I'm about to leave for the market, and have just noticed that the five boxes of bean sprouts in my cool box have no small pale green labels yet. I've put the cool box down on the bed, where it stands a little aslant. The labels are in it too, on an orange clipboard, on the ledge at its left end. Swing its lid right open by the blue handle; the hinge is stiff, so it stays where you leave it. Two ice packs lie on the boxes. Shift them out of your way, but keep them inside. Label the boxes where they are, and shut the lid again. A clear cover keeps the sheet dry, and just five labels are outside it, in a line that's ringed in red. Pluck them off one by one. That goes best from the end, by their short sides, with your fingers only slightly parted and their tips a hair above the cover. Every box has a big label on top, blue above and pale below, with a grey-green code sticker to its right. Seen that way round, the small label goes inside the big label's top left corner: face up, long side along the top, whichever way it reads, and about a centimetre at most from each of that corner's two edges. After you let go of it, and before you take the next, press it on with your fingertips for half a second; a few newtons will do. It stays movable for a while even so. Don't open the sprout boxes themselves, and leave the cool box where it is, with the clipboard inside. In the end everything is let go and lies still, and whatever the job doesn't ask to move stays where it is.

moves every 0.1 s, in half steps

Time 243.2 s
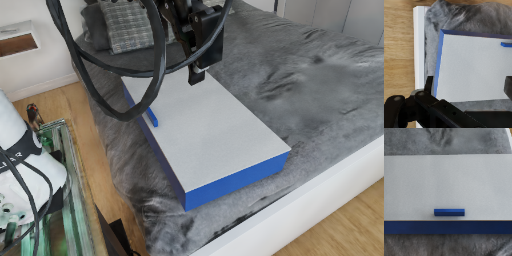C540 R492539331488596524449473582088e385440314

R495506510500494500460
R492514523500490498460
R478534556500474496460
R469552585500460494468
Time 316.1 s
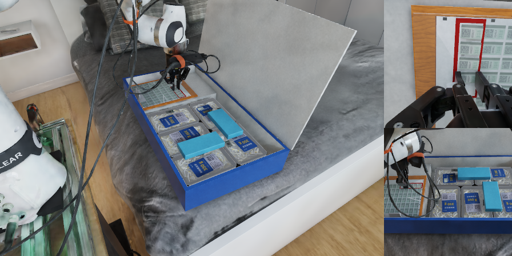C540 R466647492487599499413488453022e446509403

R502446496500504500490
R507418493500506500490
R508420473498522500490
R504432450494538500490
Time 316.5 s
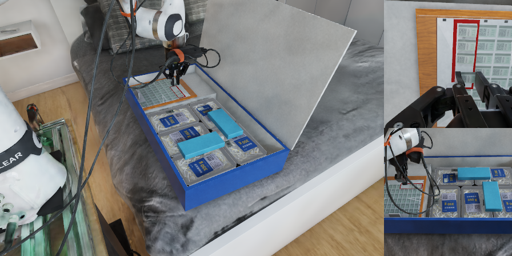C540 R467639491488599499411489456022e446502402

R497456414492562503490
R491474390490578503490
R488484373490590501490
R487482365488596501490
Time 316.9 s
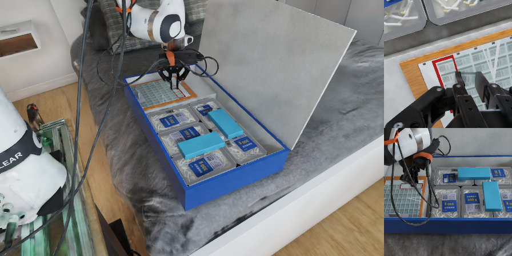C540 R467637476487599499401487490022e446490398

R485478363488598501490
R483474365488600499490
R484472369488600499490
R484474373488600497490
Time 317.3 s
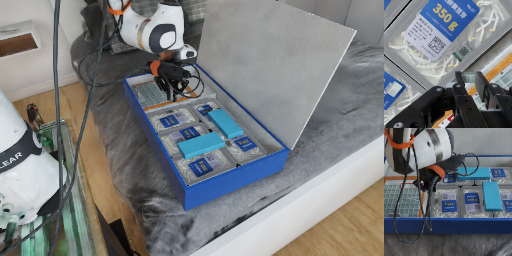C540 R465637454486599499409487538022e445480394

R482474381490596497490
R485476389490592497490
R485484409492580499490
R488492425492572499490
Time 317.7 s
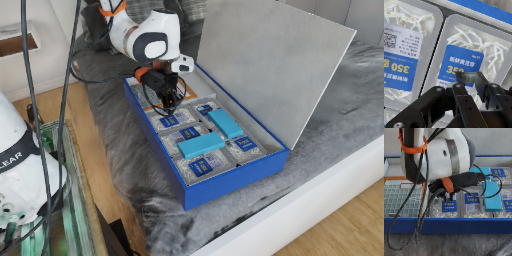C540 R464636435486599498433492574022e443473390

R489516459496552498490
R489540485498534498490
R493546509502520498490
R496548522502512500490
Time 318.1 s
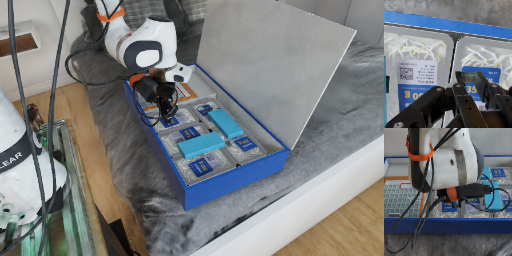C540 R462639427487599497446495584022e443473390

R497542532504508500490
R499534536504508502490
R501524542504508502490
R503518544504506502490
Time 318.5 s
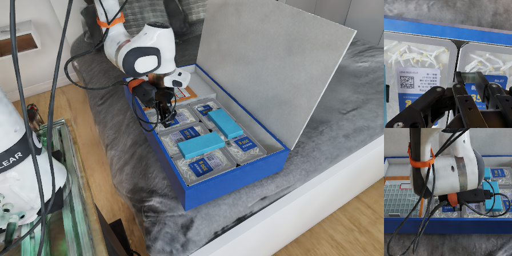C540 R461642425487599497446496584022e444475392

R506516546506506502490
R505514544506506502490
R505516544504506502490
R505514540504506502490
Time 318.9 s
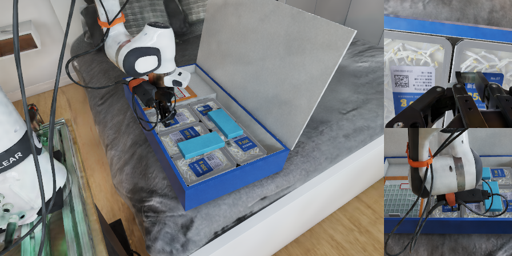C540 R461643428487599498448495585022e444476392

R506512530
R505508518
R505502508
hold
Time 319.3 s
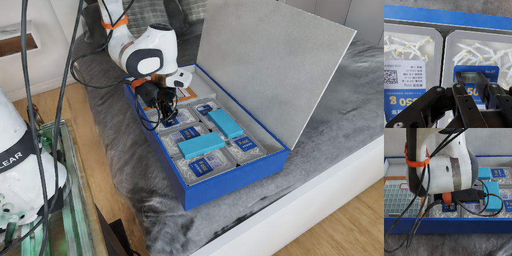C540 R462645431487599500449494586022e445479393

R500494498
R496494496
R496494496
R496494496
R496494494
R498494496
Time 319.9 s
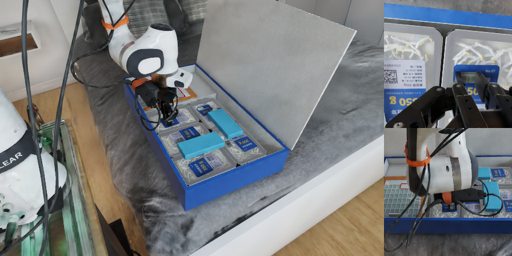C540 R462645431487599500449493586022e445479393

R498494496
R498492496
R500492496
R500492498
R500494496
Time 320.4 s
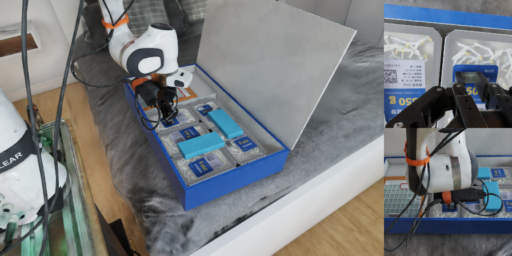C540 R462645432487599500449493586022e445478393

R500496494
R500498494
R500500496
hold
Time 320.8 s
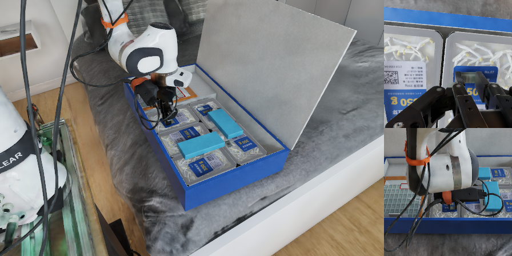C540 R461644431486599499449493586022e445478393

R500498498
R498496498500502500490
R498496498
R498496500
hold
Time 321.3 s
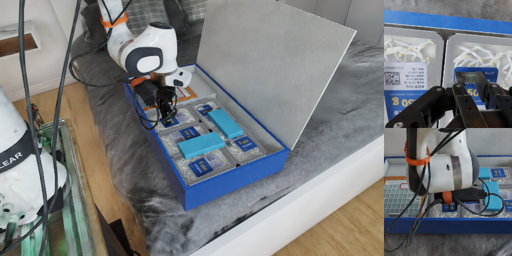C540 R461644430486599499449494586022e445477392

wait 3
R500504504
R500508506
R500508506
R500508506
R500508506
R500508506
R500508506
R500508506
R500508506
R500508506
R500508506
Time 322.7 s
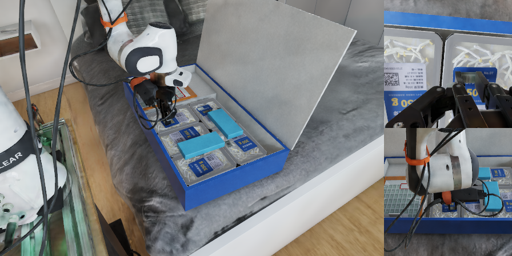C540 R461644431486599499450493586022e445477393

R502506504
R502504502
hold
hold
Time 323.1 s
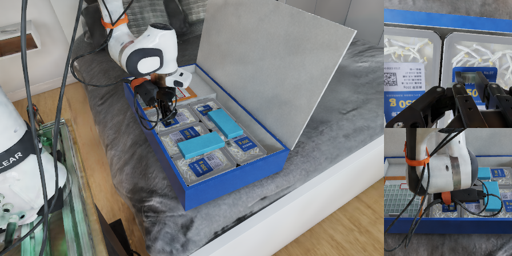C540 R461645431486599500450493586022e445478393

hold
hold
R500498500500500498514
R500498500500500498509
R500498500500500498508
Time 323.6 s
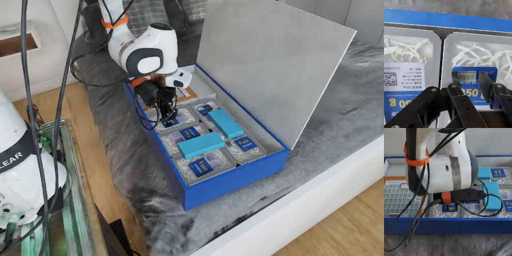C540 R461645431486599500450493586031e445478393

hold
hold
hold
hold
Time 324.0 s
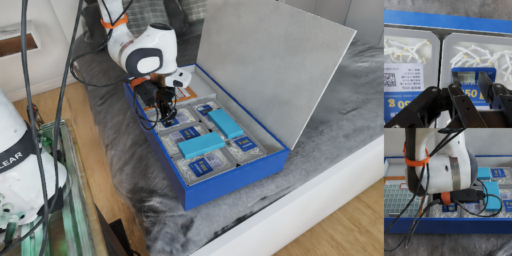C540 R461645432486599500450493586031e445478393

R504498498
R504498496
R504498496
R502498496
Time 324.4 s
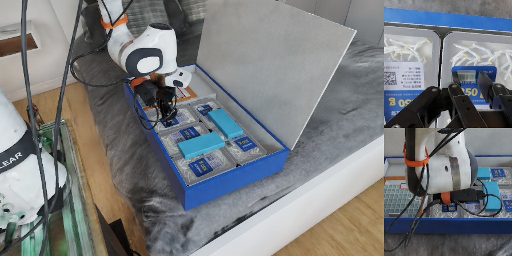C540 R461645432487599500450494586031e444478393

hold
hold
R498498498500500500469
R498498498500500500469
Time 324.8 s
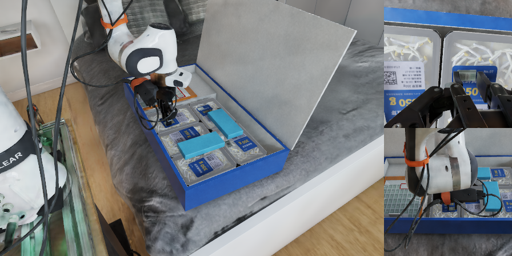C540 R461645431487599500450494586022e444478393

R500500500500500500473
R500502500500500500484
R500504500500500500494
R498506500
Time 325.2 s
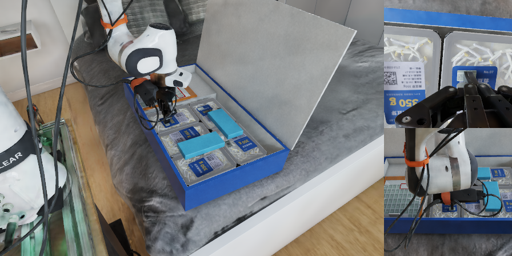C540 R461645431487599500450494586000e444478393

R498508498
R496510498
R496512496
R496512498
R496512498
R496512500
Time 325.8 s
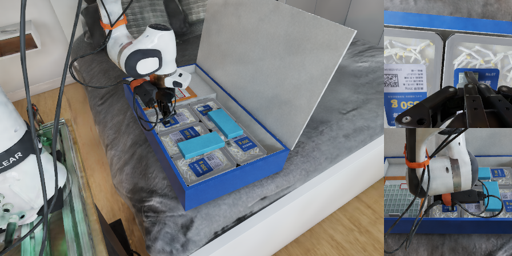C540 R461645431487599499450494586000e444478393

R498510502
R498510502
R498508504
R498508504
R498508504
R498508504
R498508504
R498506504
R498506504
R498506504
R498506504
R498506504
R498506504
R498506504
R498500500
R496494496
R498482496
R500470496
R504440500500498502500
R508412501500494502500
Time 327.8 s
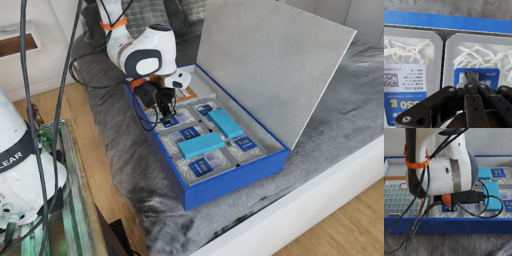C540 R461645431488599500450494587000e444478393

R510408521502480502536
R509414533502464504536
R508432556504440502532
R512454575504422502522
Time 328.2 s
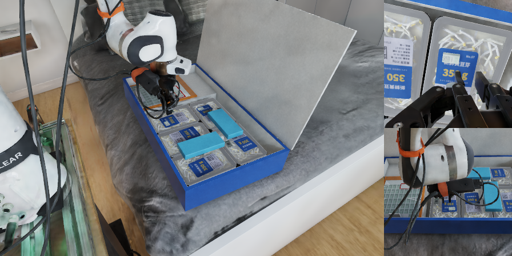C540 R462637439488599502437491577028e443474391

R518470595506408502513
R521480609508402501500
R523490617508400501500
R525498618508398501500
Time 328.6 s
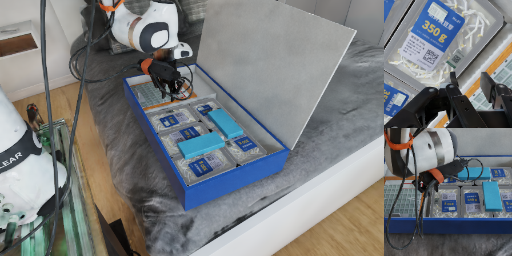C540 R463634456487599502409488540036e443477393

R529502618508398501500
R535502618508398499500
R539500613508402499500
R539500611508406499500
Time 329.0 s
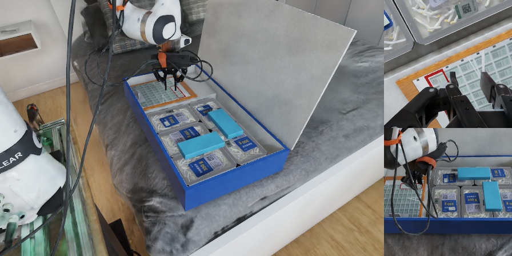C540 R464634474487599502401487492036e445486397

R538504597506416500500
R535508584504426500500
R529530558502446500500
R523550536500462498500
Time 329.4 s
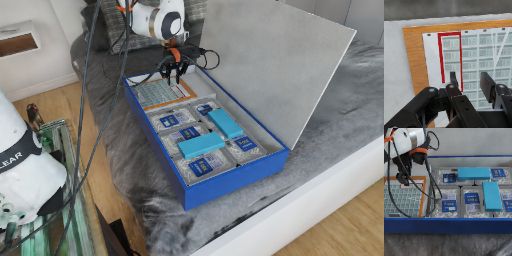C540 R466637486486599502409487461036e447496400

R521550516498476498500
R518542505496484498500
R520520500496488496500
R520498502496490496500
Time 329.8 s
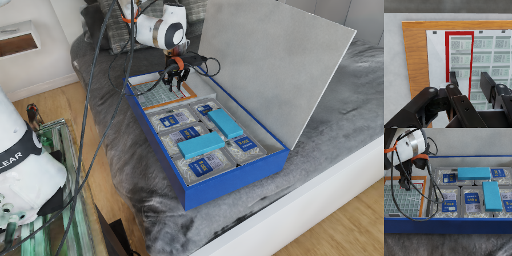C540 R465646488485599501411487457036e448504401

R520484500498490496500
R520478500496490496500
R518478497496490496500
R518480495496492496500
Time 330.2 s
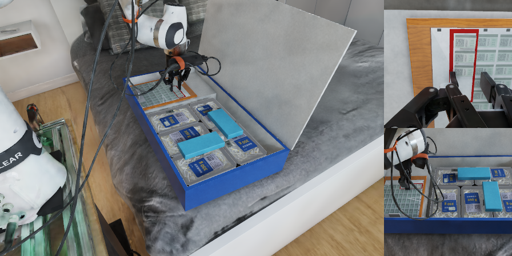C540 R466645489485599501411488455036e448505401

R513484493496494496500
R509486491496496498500
R507490491
R505490492
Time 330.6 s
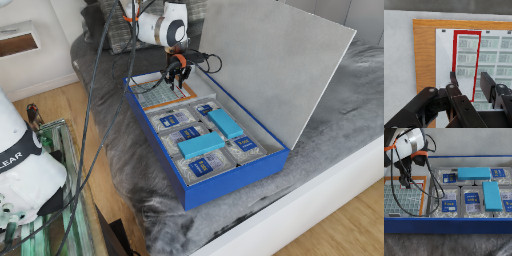C540 R467644489486599500412488453036e448505401

R504494494
R502496494
R500498494
R498500494
R498500494
R498500494
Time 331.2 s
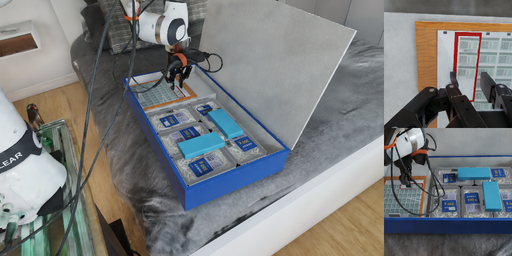C540 R468644488486599499412487453036e448505401

R498500496
hold
hold
hold
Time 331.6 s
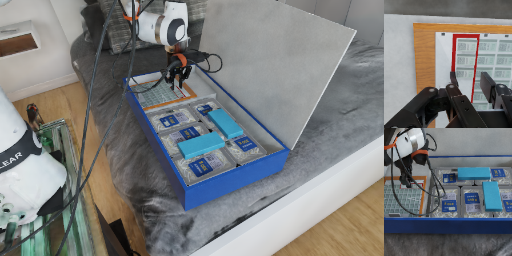C540 R468644488486599499413487453036e448504401

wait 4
R500506502
R500512504
R498518502
R498522504
R498524504
